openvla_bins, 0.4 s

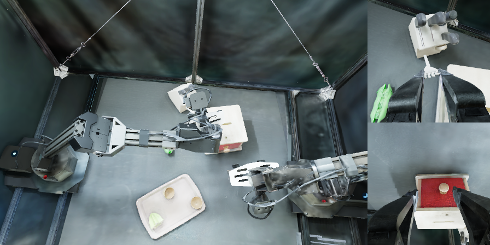R 202 151 828, -5 7 100, -99 14 -6, 45. L 38 -32 870, -21 -42 88, 95 -31 7, 18. Camera 940, 2 -42 -91

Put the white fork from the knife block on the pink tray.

128 128 128 128 128 128 168 120 145 120 112 140 185 53
